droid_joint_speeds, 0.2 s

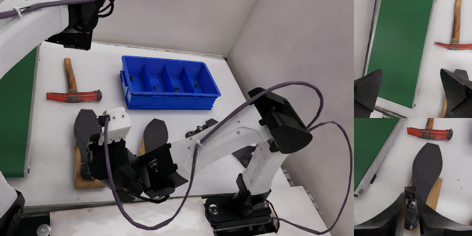R joints 90 106 59 12 68 34, 148 111 138, 92 30 -25, 30 -95 -2, 15. L joints -34 81 90 -59 -44 -20, 324 215 308, 76 32 -57, 19 -94 -27, 87. Camera -267 192 715, 61 -39 -69, -25 -92 30

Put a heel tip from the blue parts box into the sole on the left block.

[0.01, 0.00, 0.01, -0.02, 0.01, 0.01, 1.00, 0.00, 0.00, 0.00, 0.00, 0.00, 0.00, 0.00]
